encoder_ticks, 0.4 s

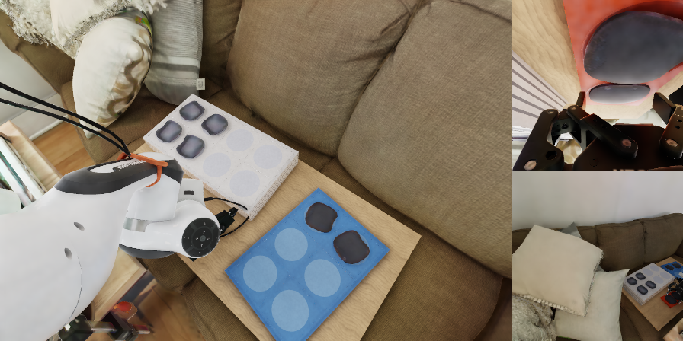R joints -82 74 25 -126 -14 155 -141, 273 -89 210, 1 70 -71, -100 1 0, 87. Camera 278 -518 880, 30 42 -86, 70 -71 -11
1116,2895,2327,614,1890,3817,447,87

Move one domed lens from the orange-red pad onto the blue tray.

1160,2816,2315,515,1874,3933,503,88
